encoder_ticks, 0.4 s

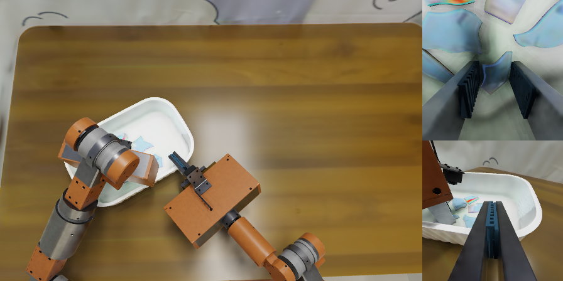R joints 96 -101 -119 -95 9 36 -16, 411 95 76, 74 59 -32, 62 -78 -1, 0. L joints -107 -100 127 -111 -3 130 -24, 398 210 17, 0 0 -100, -27 -96 0, 30. Camera 254 55 768, 27 -4 -96, -4 -100 3
3138,894,688,964,2149,2461,1863,0,832,912,3488,788,2012,3530,1775,30

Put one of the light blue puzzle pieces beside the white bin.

3138,894,688,965,2150,2459,1864,0,818,903,3487,782,2010,3552,1772,16
